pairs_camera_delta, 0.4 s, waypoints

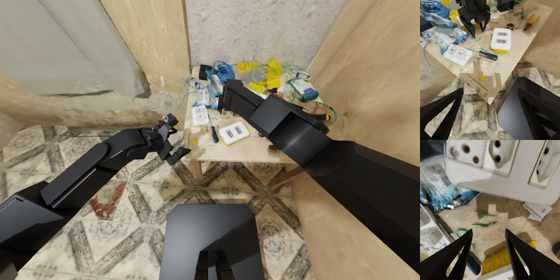R 89 -136 678, 0 43 90, 99 13 -6, 59. L -107 4 487, 59 -4 80, 58 71 -39, 99. Base. Camera 552, 1 -50 -86

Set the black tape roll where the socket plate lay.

R: position x=+31 y=-24 z=-66 rotation rx=+13.0 ry=-0.2 rz=-1.6 grip=+1 | L: position x=+0 y=+0 z=+0 rotation rx=+0.1 ry=-0.1 rz=+0.0 grip=+1 | base forward=+0 left=+0 turn_left=+0.1
